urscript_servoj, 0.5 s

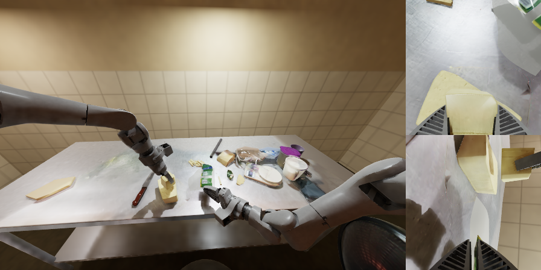R joints 21 -57 -140 -127 -21 -40 -33, 462 -5 69, 69 65 -33, 23 24 94, 6. L joints -69 57 136 -113 -105 50 8, 497 203 120, 20 -18 -96, -68 -73 0, 56. Base. Camera 47 24 658, 86 -3 -50, -3 -100 0
servoj([0.3633, -0.9997, -2.4477, -2.2096, -0.3606, -0.6941, -0.5830]) # right
rq_move(241) # right
servoj([-1.2072, 1.0001, 2.3715, -1.9805, -1.8252, 0.8641, 0.1358]) # left
rq_move(136) # left
set_base([0.000, 0.000, 0.0000])

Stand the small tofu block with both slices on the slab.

servoj([0.2807, -0.9343, -2.4099, -2.1125, -0.3359, -0.6827, -0.6210]) # right
rq_move(255) # right
servoj([-1.1631, 0.9977, 2.3806, -1.9676, -1.7955, 0.8267, 0.1314]) # left
rq_move(140) # left
